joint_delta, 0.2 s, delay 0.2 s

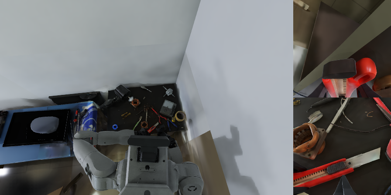R joints 37 -14 8 126 -9 -36 17, 337 -97 60, 64 51 -57, 45 -86 -25, 0. L joints 37 45 -92 -121 -103 -36 46, 313 -9 15, 32 -34 -88, 74 68 1, 34. Camera 78 16 1362, 41 -1 -91, 2 -100 2

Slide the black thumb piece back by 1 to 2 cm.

R496500506495499494503500 L498500499500497500500466
